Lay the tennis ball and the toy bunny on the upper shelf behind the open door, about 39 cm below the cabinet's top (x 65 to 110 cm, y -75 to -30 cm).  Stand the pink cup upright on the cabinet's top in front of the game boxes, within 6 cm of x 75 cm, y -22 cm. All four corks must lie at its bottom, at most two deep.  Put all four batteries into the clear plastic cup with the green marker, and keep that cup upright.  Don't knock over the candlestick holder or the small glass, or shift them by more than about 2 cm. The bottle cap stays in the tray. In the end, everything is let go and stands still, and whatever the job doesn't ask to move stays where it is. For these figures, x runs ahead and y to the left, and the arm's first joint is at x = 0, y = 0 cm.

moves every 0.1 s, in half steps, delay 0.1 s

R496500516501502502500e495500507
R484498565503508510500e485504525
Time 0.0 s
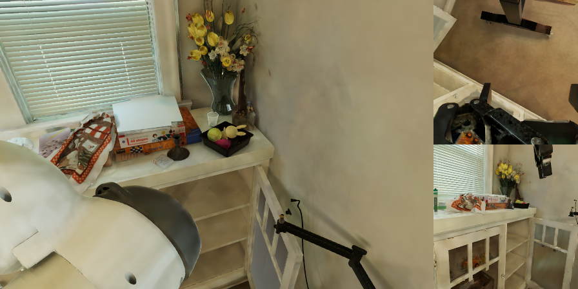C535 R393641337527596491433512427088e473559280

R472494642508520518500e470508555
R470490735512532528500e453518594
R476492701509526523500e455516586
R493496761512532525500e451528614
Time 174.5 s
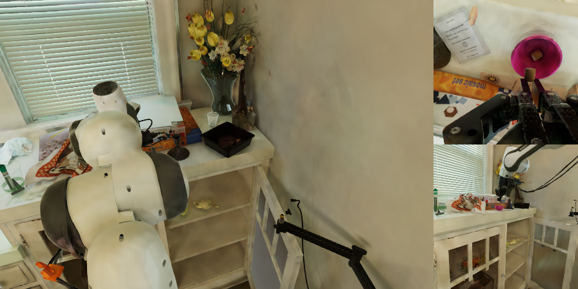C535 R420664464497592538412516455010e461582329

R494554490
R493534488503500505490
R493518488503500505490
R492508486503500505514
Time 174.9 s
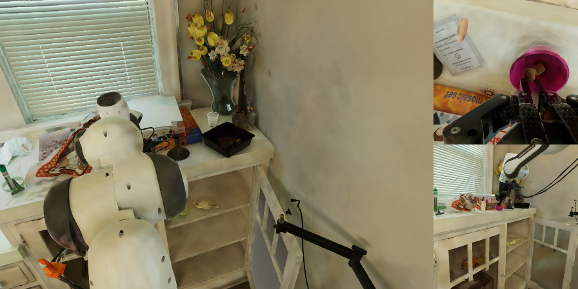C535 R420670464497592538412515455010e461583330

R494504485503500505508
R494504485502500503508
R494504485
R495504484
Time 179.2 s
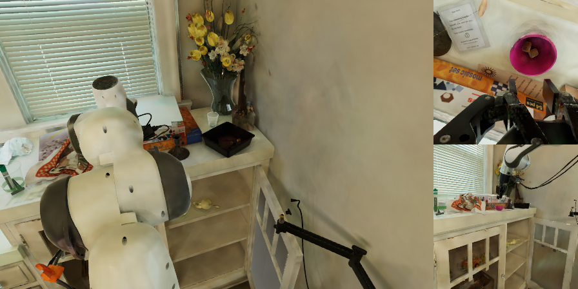C535 R419657461495593536422519440036e463579327

R497484495496452477500
R499484498496452477500
R498486501498452476500
R499488503498452476500
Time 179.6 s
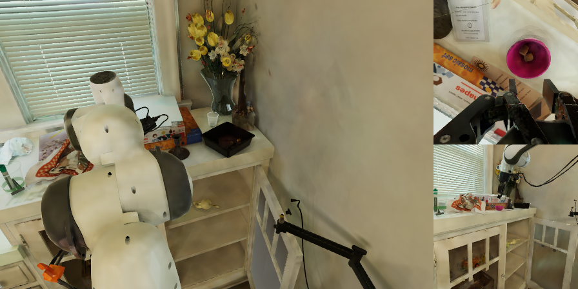C535 R418654459496595532441523423036e463579327

R500490504499450475500
R500492507499450475500
R501494509499450475500
R499494510498452476500
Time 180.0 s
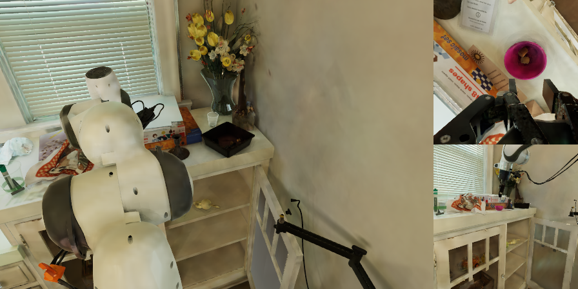C535 R418653457498596529465527410036e464579327

R498494513498452476500
R498494513498452476500
R497496515499452475500
R497496515499452475500
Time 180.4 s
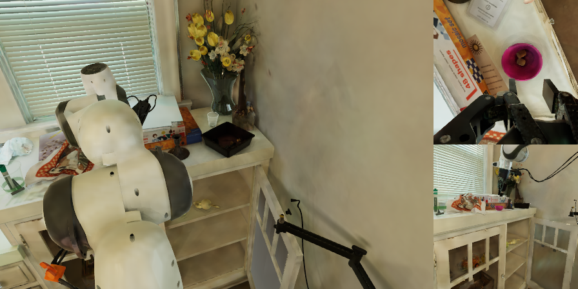C535 R417651455502596526491526404036e463580327

R496496514499452475500
R496496514498450476500
R498494513498450476500
R498494513499452478500
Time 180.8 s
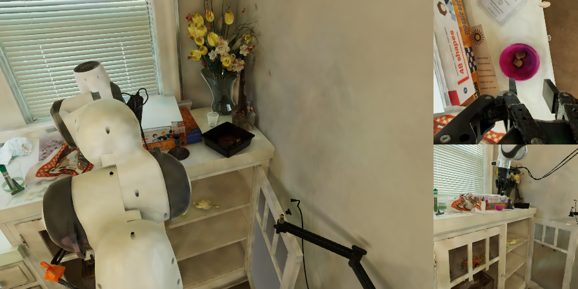C535 R417650454506597525518524405036e463581328

R497494515500452477500
R496494514500452477500
R496494514498452476500
R495494512498452476500
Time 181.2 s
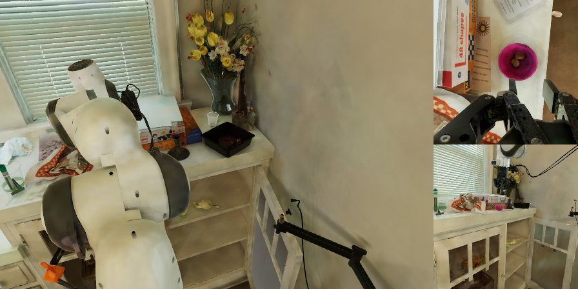C535 R417649453510596525544519412036e462581328

R496494514498452476500
R496494514500452477500
R495494512500452477500
R495494512498452476500
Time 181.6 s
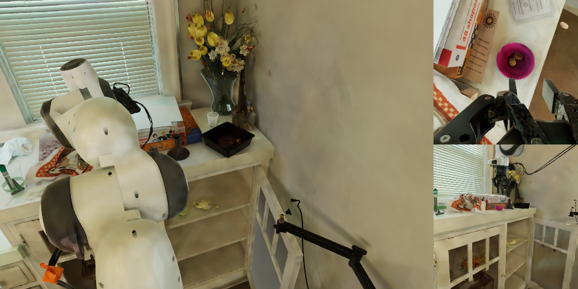C535 R417647452514596526566511425036e462581328

R497496511499466482500
R498496513500480488500
R497498515503490494500
R498500517502496496500
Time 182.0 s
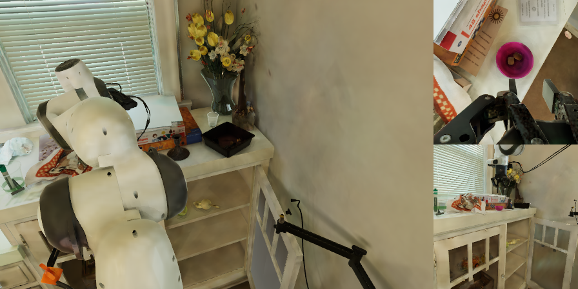C535 R416647452516595526576505435036e461581328

R498500517
R497500515
R496502514
R497502511
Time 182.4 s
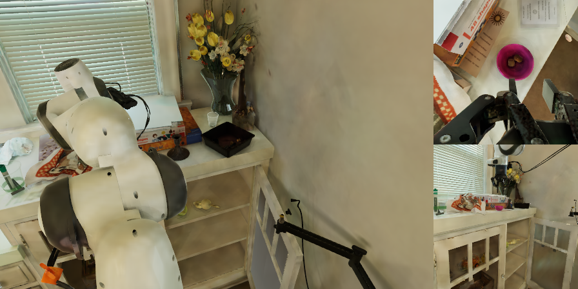C535 R416646453517595527576505436036e461582328

R498502508
R499500505
hold
hold
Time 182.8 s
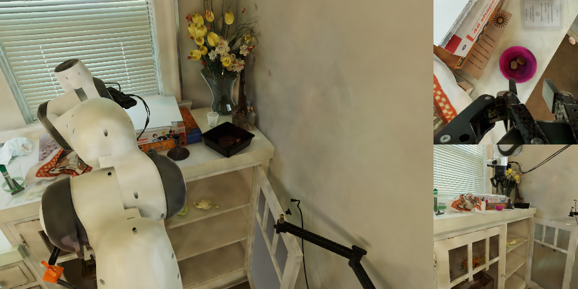C535 R416647454517595527576505436036e461583329

hold
hold
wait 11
R533502520e510502506
R618504575503504501500e534520531
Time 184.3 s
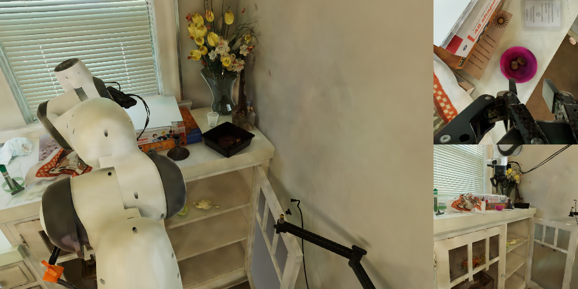C535 R416647454517595527576505436036e462583331

R739506636503508501500e570544564
R713506626504506502500e560544560
R787512650506506503500e587566577
R684512605507502505500e557556557
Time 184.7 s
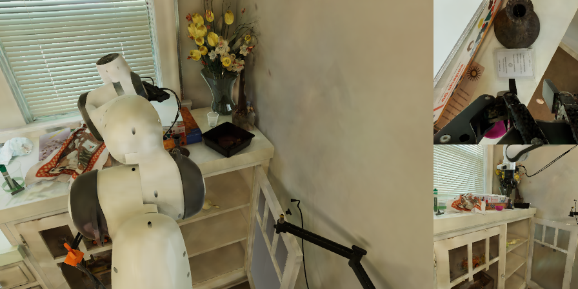C535 R453647469521594526572503431036e471586336

R740512610509502504500e578570563
R767512596511502503500e588576560
R700506577509500504500e567564547
R658506561509500504500e554558538
